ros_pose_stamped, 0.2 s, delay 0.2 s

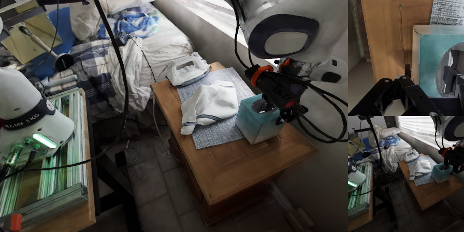R 674 -267 93, 0 2 -100, 9 100 2, 49. Camera 297 -491 531, 17 64 -75, 92 -38 -12
pose: {position: {x: 0.6737, y: -0.2665, z: 0.0931}, orientation: {x: -0.043, y: -0.999, z: -0.009, w: 0.001}}
gripper: {position: 0.0489}

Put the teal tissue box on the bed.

pose: {position: {x: 0.6761, y: -0.2663, z: 0.0788}, orientation: {x: -0.042, y: -0.999, z: -0.009, w: 0.001}}
gripper: {position: 0.0492}
